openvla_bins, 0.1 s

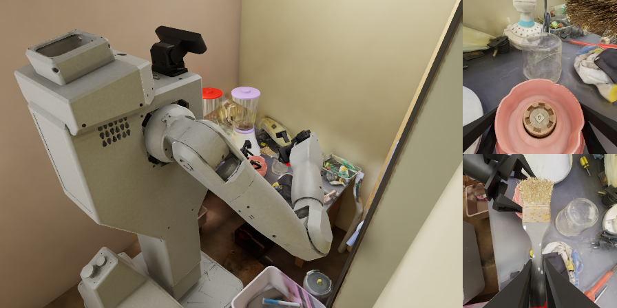R 230 23 1359, -31 36 88, 85 -30 43, 15. L 129 42 1527, 90 20 38, 22 55 -81, 87. Camera 964, 0 -83 -56

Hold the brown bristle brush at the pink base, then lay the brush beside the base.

128 128 128 128 128 128 0 128 128 128 128 128 128 255
